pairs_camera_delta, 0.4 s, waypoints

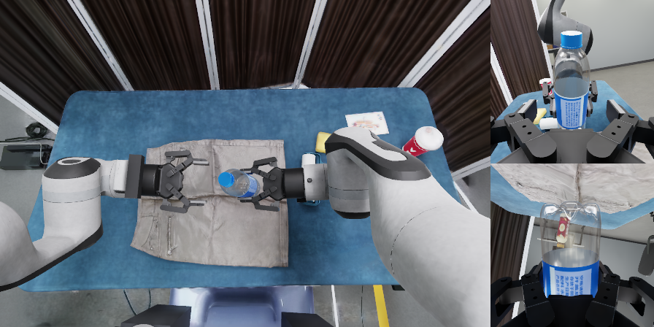R -5 58 685, -97 7 25, 2 98 -19, 57. L -95 45 632, 99 5 9, -4 99 -17, 85. Camera 861, 1 -34 -94

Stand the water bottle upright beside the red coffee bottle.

R: position x=+0 y=+0 z=+0 rotation rx=+0.0 ry=+0.0 rz=+0.1 grip=-39 | L: position x=+81 y=+4 z=+8 rotation rx=+0.0 ry=-0.1 rz=-0.1 grip=+1
